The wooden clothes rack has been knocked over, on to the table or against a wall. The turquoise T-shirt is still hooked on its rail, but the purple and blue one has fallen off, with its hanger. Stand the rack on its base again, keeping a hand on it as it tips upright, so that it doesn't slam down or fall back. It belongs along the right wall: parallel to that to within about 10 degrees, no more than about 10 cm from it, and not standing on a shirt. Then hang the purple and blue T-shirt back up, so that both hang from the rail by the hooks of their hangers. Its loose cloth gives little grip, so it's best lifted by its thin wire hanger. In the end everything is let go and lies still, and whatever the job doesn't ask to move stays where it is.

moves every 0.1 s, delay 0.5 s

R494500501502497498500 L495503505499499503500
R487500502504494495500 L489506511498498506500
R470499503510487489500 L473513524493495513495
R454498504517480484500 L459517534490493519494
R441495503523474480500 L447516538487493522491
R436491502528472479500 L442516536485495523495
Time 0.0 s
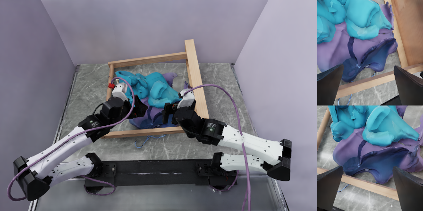C559 R518678352467538587594518528087 L479682359543543579586453479088

R435487500532472479495 L438520529482498521492
R436483498535472480495 L436523524480499518495
R438481494538474482494 L438529520481501514492
R441479492540475483500 L441533518483502510495
R444477488543477484500 L450541519490505505492
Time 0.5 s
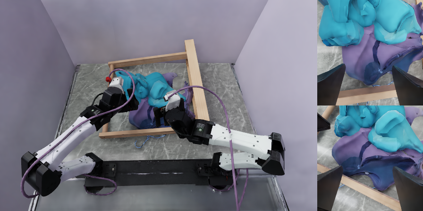C559 R502682352455533583586490551086 L460691373519564575596472499078

R447475485544479485500 L458546522497506502495
R452473481546482487500 L469546522504507500494
R456472477547483488500 L477546521509508499500
R463471473548486490495 L487531520511507499500
R468470470549488492495 L492516522513506499500
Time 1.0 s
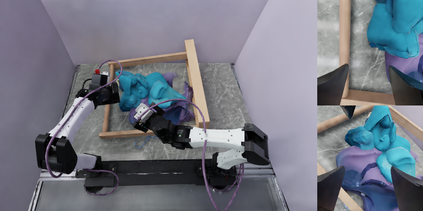C559 R482683350437519575560450563080 L436705381503581558599488511069

R475469469546491495495 L497500522512505499500
R482469469543493497500 L500494519510504499500
R490470475533496500500 L500494513507503499500
R496472481526497502500 L501496508505503499500
R500476488516498504500 L501498506503502499500
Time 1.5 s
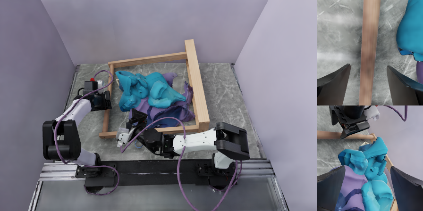C559 R465682342423500564532413538076 L425724383505582556599489508064

R501481492510499505500 L501499505503502499500
R501487494506499504500 L500499504
R500491494504498504500 L500499502
R500494494503498503500
R500494494502498503500
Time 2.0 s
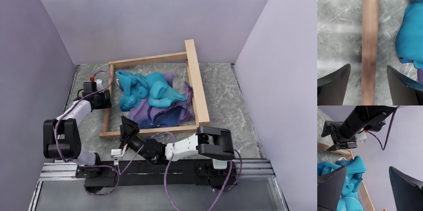C559 R460678335418483555523403505074 L425723386506578562599488505063

R500496495501498502500
R499497497
R500499499
hold
hold
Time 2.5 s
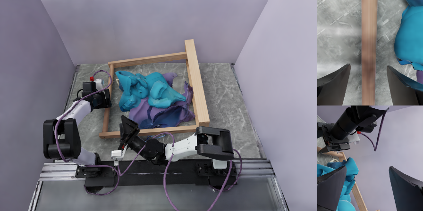C559 R460675334419479554525403501074 L425723387508577564599487504063

hold
hold
hold
L500506504
L501511508
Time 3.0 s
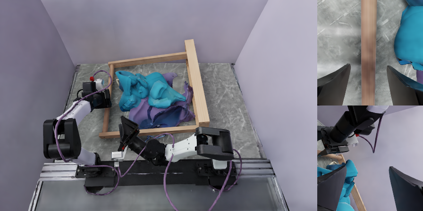C559 R460675333418478553527404501074 L425723388508577563599487503063

L501519514499500500493
L502522517500500500493
L502519519501500501495
L503509517503500501500
L502504518504500501494
L501502517504499501494
L502503517504499501495
L502503516503499501500
L502501517503499501500
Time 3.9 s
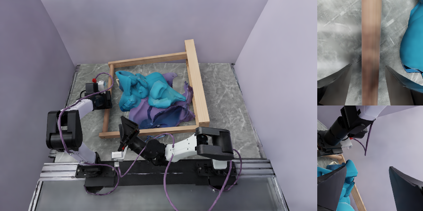C559 R460675333418478553527404501074 L425732390508579560599487504057

L502498515503499501500
L502497516504499501500
L502495518504499501500
L502494518505499501500
L502493516504499501484
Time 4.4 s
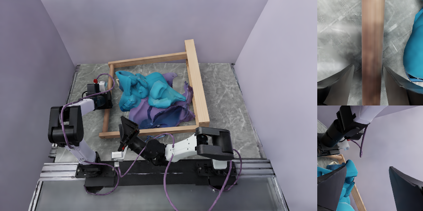C559 R460675333418478553526404501074 L425736392508579561599487504052

L502494513503499501484
L502493512503499501488
L501493511503499501500
L500493511503499501500
L501493511503499501500
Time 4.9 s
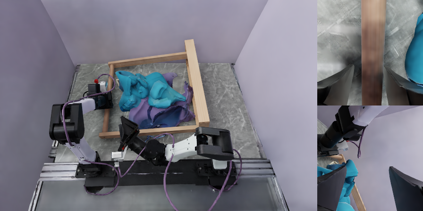C559 R460675333418478553526403501074 L425737394508579561599487504047

L501494509
L501496505501499500465
L500499501500499500465
L499501499500499500472
L499500499500499500472
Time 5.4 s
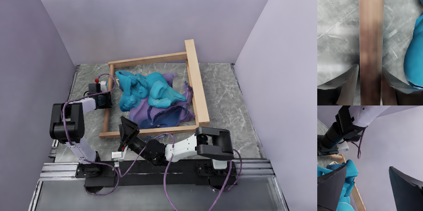C559 R460675333418478553526403501074 L425737396508578562599487503036

L499501499500499500472
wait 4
L499498499
L499496499499500501490
L499490499499500502490
L498484499499499504490
L498474499499499506490
L498464500500500508490
L500451502502500510490
L501439503504501512490
L504432504504501514490
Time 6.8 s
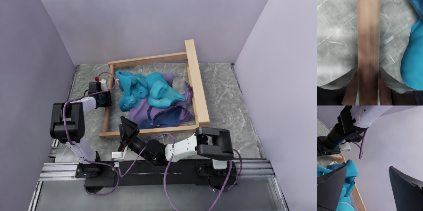C559 R460675333418478553526403501074 L426735397507578562599488504029

L507429505505501514490
L511428505505501514490
L514428504505502514490
L517428502505502513490
L520428501504502513490
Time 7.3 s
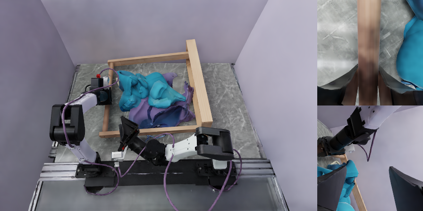C559 R460675333418478553526404501074 L427725396499581559600498505029

L523429499504501512490
L525431498503501511490
L528437498503501510490
L530441499502501509490
L531447499502501508490
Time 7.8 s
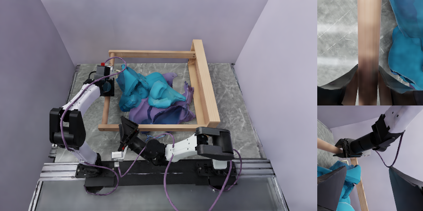C559 R460675333418478553526404501074 L433704398486579560599515504029

L530451498501501507490
L523463497501501505490
L516471496501501503490
L509481495
L506486495
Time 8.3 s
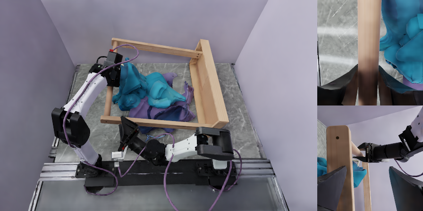C559 R460675333418478553526404501074 L441685399475576560596529504029

L504488496
L504489497
L504488497
L504488497
L503489497
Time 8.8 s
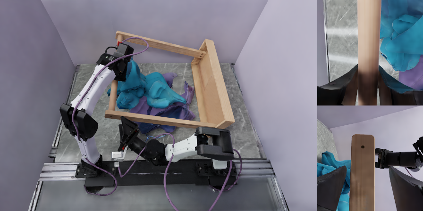C559 R460675333418478553526404501074 L447678400471575560594534503029

L503490498502502499490
L502491499502502499490
L502492500502502499490
L501493500
L501494500
L501494500
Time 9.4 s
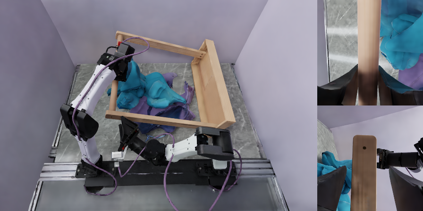C559 R460675333418478553526404501074 L447677399470574560594534504029

L501495500
R497500503 L501495500
R495499507 L501495500
R491499514500500500495 L501495500
R487498517500500500495 L500495500
R484498518 L500495500
R482502515 L500496500
R482507513500498497500
R484510515500499497500 L499500498
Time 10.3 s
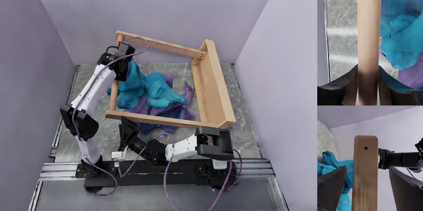C559 R460675334418478553526404501073 L448676399471574560594535503029

R486511515500499496500 L499501498
R485510510500498497500 L499501498
R484509506500497497500 L499501498
R484508507500498497500 L499501498
R486510505500498497483 L499501498
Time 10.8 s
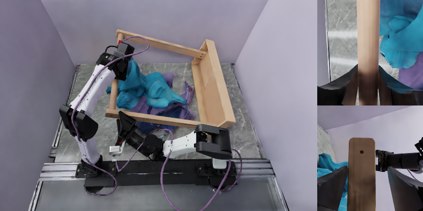C559 R457671340419476554529404501070 L448675399472573562594534502029

R488511504500498497483 L499501498
R490511502500498497487 L499502499
R492505502 L499502499
R492505502
R492505502
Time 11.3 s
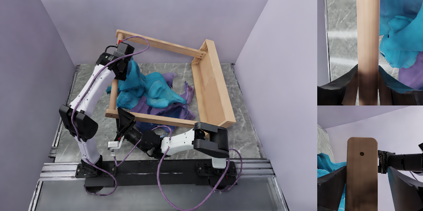C559 R455672343419477553527404501059 L448675399472573562594534502029

R493505502
R495505501500500499460
R497504500500500499460
R498504500500500499460
R498504500500500499460
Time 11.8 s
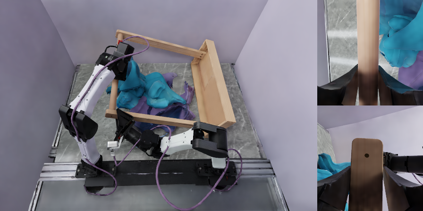C559 R454673343418478553527404501052 L448675399472574562594534502029

R498504500500500499460
R498504500
R498504500
R498504500
R498504500
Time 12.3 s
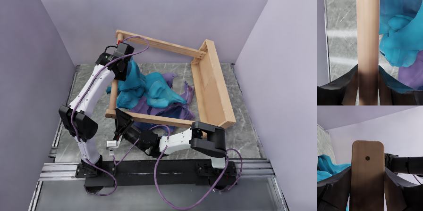C559 R454673343418477552527404501049 L448675399472574562594534502029

R498504500
R498504500
R498504500
R498504500
R498504500 L500501501500499500517
R498504500 L500501501500499500517
R498504499 L500501501500499500516
R502494500 L499504500498501502500
R509477502501503506490 L499511500495502504500
R511471503502504508490 L499513500494502505500
R511471503502504508490 L498513500495502505500
R511472503502504508490 L501507494495502504507
R510473503502503508490 L503500489495502504507
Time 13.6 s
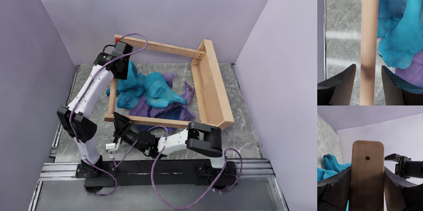C559 R450682342414486549518402504049 L448671399474572565595529506045

R508478502502503507490 L506488479496501503518
R505485501502502505490 L507476472497500502513
R502493500502501503490 L504478474498499502509
R500497500 L488483473498497499507
R499498500 L473489472497496497507
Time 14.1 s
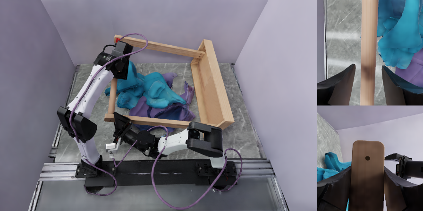C559 R452677343416483551522403504049 L449671398474573564595531504053

R499498500 L459492473498495494507
R499498500 L450490474500496490500
R498499499 L448492477502497488500
R498500499 L468496487502500491500
R499498499 L475498493502502490500
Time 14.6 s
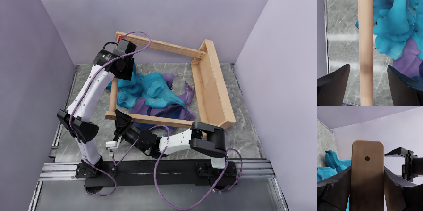C559 R453675343417480553525403503049 L452664392476572565595530501070

R500495499 L476500497502503490500
R501493499502499501490 L467503495502502488500
R501493499 L471500494503502490500
R506485499502499503490 L475496493505503489500
R511476499502499505490 L476495494505505489500
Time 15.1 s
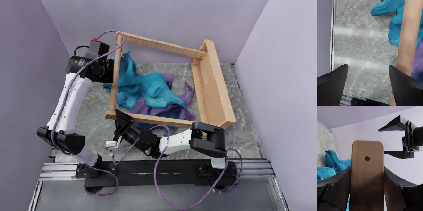C559 R453675343418480553526403503049 L433659383478573564597520510071

R513473499502499506490 L477499495504505489500
R521462500502499508490 L479500497503504491500
R527454500501499510490 L491500499503505493500
R527455500501498510490 L498500500503506494500
R529456500501498510490 L502500501502505495500
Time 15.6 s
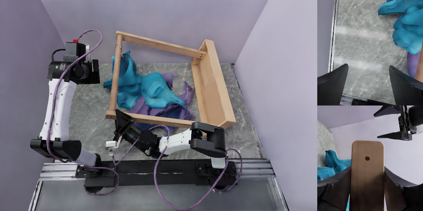C559 R454674343418479554527404503049 L418659380485574565599508514071

R528461499501498508490 L501500500502504497500
R527465497501497507490 L503500501502504498500
R519476496501496504490 L503500501502503498500
R520477496501496504490 L502500500502502498500
R520478496501496504490 L502500500502502498500
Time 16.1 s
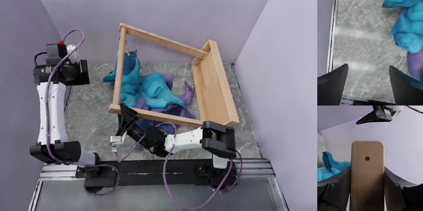C559 R463657345423467555540409502049 L412659379489574566599502514071

R523476495501495504490
R517483495501495502490
R519482496501495503490
R519483496501495502490
R522482495501495503490
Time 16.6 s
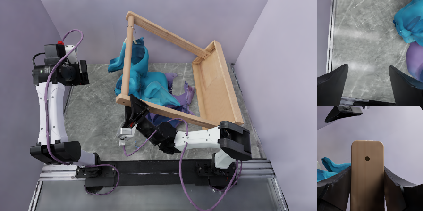C559 R474644346429458556552414502049 L412659379492574567599501512071

R515488495501495501490
R516488495501495501490
R516489495501495500490
R519488495501494501490
R512493495501494499490
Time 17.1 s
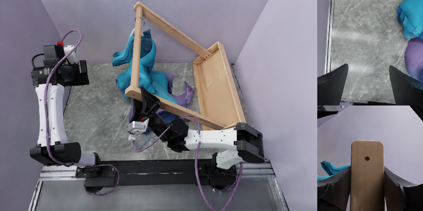C559 R484633346434450557561421501049 L413659379493573568599500511071

R513493495501494499490
R512495495501493498490
R514495495501493498490
R505500495501493496490
R505500496501492496490
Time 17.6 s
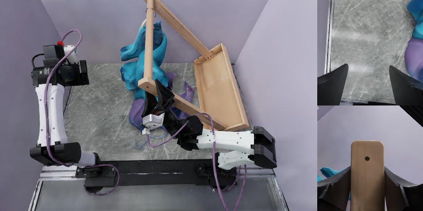C559 R498622347443442558571430500049 L413659379493573568599499511071

R503502497501492495490
R506502497500491495490
R496507497500491492490
R495509497500490492490
R490511499499489490490
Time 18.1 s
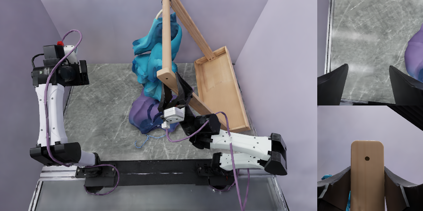C559 R515612347454433558581442497049 L413659379493573568599499511071

R490512502498488489490
R478517503498487485490
R475518503497486484490
R471520506497485482490
R467522509496484480490
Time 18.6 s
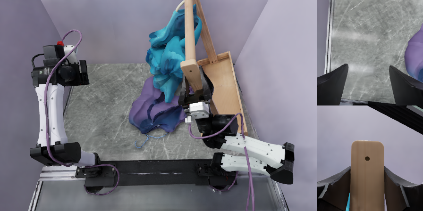C559 R531603346467425558589455493049 L413659379493573568599499511071

R469522512495483480490
R468521513495482480490
R459522515495481477490
R460520516495480477490
R463518517495479477490
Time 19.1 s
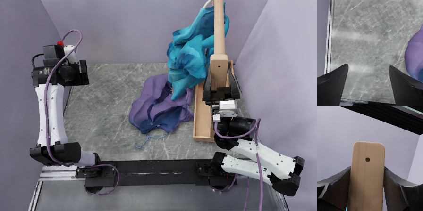C559 R553597344486419556596474487049 L413659379493573568599499511071

R456518516496479476490
R460516517495479477490
R465515518495480478490
R472514518495480480490
R481513518494481483490
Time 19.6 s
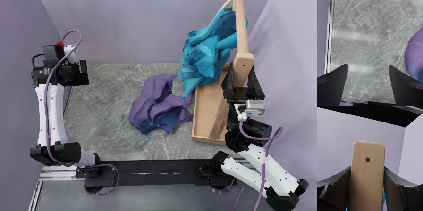C559 R566595344495417555598484485049 L413659379493573568599499511071

R483513518494482484490
R486512518494482485490
R489512517494483487490
R494511517494484489490
R498511517494486492490
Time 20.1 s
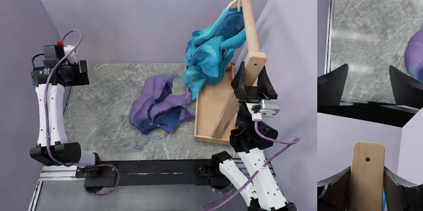C559 R575595344496416553598487488050 L413659379493573568599500511071

R503511517494487494490
R507511517494489496490
R511511516494490498490
R514512516494491500490
R517512516494492502490
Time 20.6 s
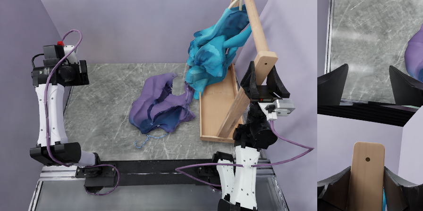C559 R581595345492416553599486494050 L413659379493573568599500511071

R519512516494493503490
R522513516494494504490
R524513516494494505490
R526514516494495506490
R526514516494495507490
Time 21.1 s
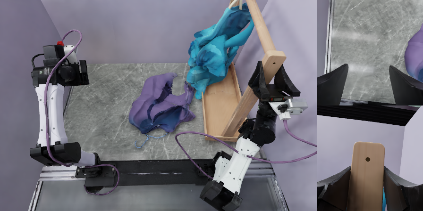C559 R587595345489416552599486498050 L413659379493573568599500511071

R527514516494496508490
R528514517494496508490
R531516518493497509490
R531515517493497509490
R529515517493497510490
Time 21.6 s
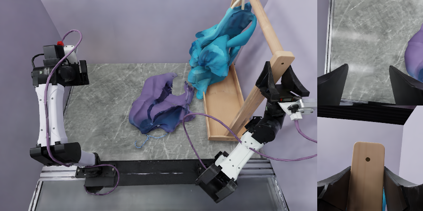C559 R593596346489415552599488501050 L413659379493573568599500511071

R525514517493497509490
R523514517493497508490
R524514517493497509490
R526514517493497509490
R527514517493497510490
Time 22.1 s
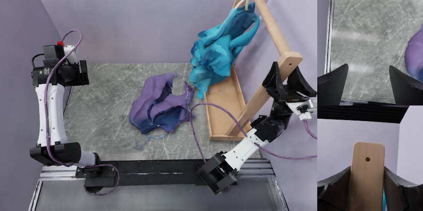C559 R600597346492415552600492501050 L413659379493573568599499511071

R527514517493497510490
R525514517493498510490
R522513517493497509490
R519512517493497508490
R518512517493497508490
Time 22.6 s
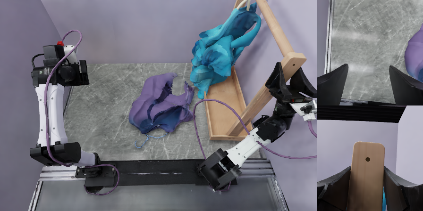C559 R602597346493415552600493502050 L413659379493573568599499511071

R518512517493497508490
R518512516493497508490
R517512516493497508490
R514510514493498507490
R511509512494498507490
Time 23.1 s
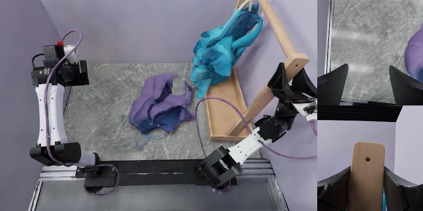C559 R604598346494415552600494502050 L413659379493573568599499511071

R511508510494498507490
R511507510494498507490
R511507510494498507490
R507505506497499504514
R502502502499499502514
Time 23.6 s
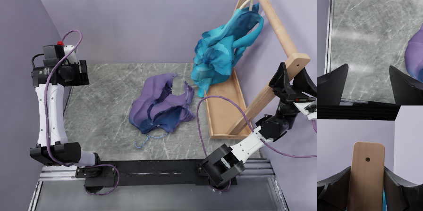C559 R606599347495415552600495502050 L413659379493573568599499511071

R501501500500499501531
R504502500501499503519
R507504501501499505513
R510505501500499507500
R511505502500499507500
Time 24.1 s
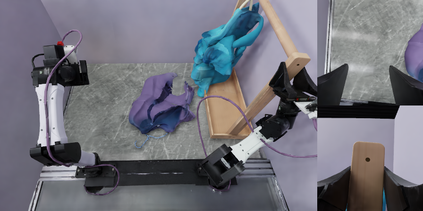C559 R605599348494416555600494502061 L413659379493573568599499511071

R511505502500499508500
R511504497502501507500
R510504492504504507500
R505501481508508506500
R499498472513511504500
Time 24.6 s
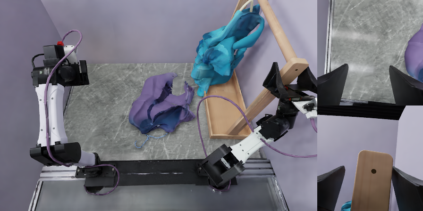C559 R604598348490416554599490502080 L413659379493573568599499511071

R488495468516511503485
R482494469517510502485
R466496477515502500467
R448497483513494497477
R440505498507486496466
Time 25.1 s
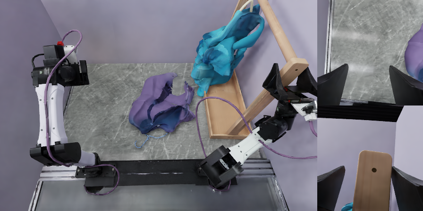C559 R602598344494413550600492498080 L413659379493573568599499511071

R440513512500481495478
R437524528490476493478
R431537543482470492478
R422553554473467489490
R415569566465466485490
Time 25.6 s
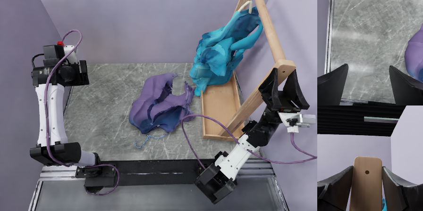C559 R591597338499406535600498497049 L413659379493573568599499511071

R409585573459468481490
R500500500500500500482
R500500500500500500500
R514493496503508500500
R507496498501503501500
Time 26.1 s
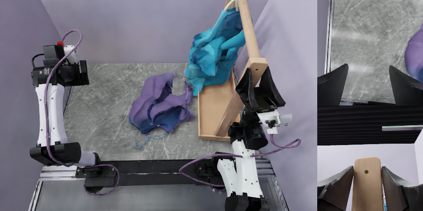C559 R571595338488405528598493520044 L413659379493573568599499511071

R496499501499496499500
R495500503498496498500
R496501505497496499500
R497502506497497499500
R498502506497498500500
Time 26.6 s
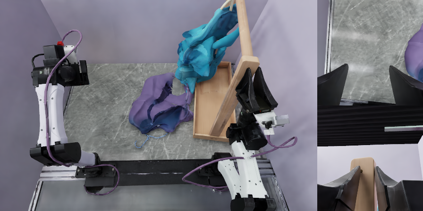C559 R572595337489404526599493515026 L413659379493573568599499511071

R499502505
R500501503
hold
hold
hold
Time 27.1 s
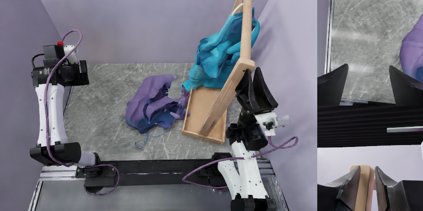C559 R571595337487404527598491518026 L413659379493573568599499511071

hold
hold
hold
hold
hold
